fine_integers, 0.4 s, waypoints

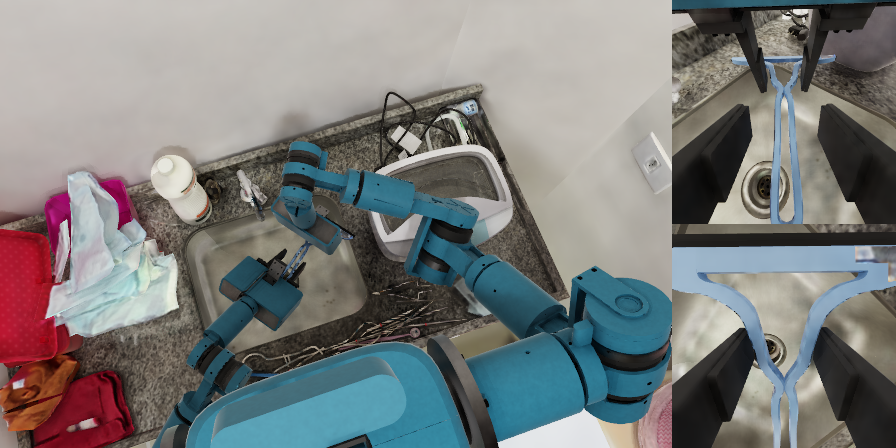R 399 -86 67, 3 -7 -100, -79 -61 2, 40. L 351 -24 98, 50 -66 -56, -80 -60 -1, 43. Camera 58 -28 1241, 29 -9 -95, -31 -95 0
39864,-8562,6713,27727,-13701,852,3998,35078,-2400,9795,22008,-10981,11750,4307

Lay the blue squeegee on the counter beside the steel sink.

39864,-8562,6713,27725,-13704,852,0,36794,-4870,6811,21985,-10846,11922,3788
